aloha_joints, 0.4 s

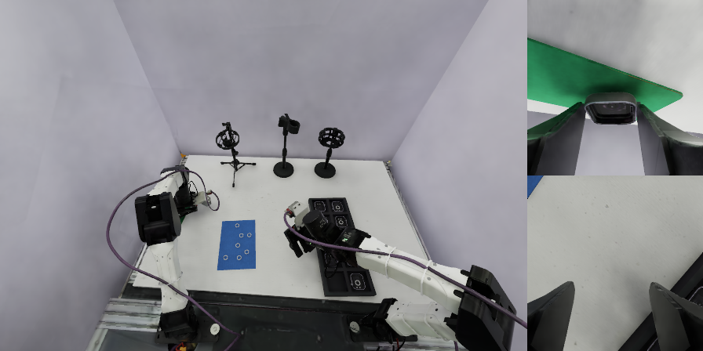R joints 45 77 50 -21 5 5, 249 -61 119, 54 44 -72, 63 -78 0, 64. L joints 10 135 111 -68 -9 81, 421 446 22, -7 14 -99, -95 -32 2, 44. Camera -77 43 832, 66 2 -75, 0 -100 -3
[0.179, 2.360, 1.930, -1.188, -0.148, 1.422, 0.50, 0.794, 1.336, 0.876, -0.364, 0.083, 0.093, 0.72]

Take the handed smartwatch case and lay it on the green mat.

[0.177, 2.341, 1.942, -1.195, -0.150, 1.410, 0.68, 0.794, 1.336, 0.876, -0.364, 0.083, 0.093, 0.73]
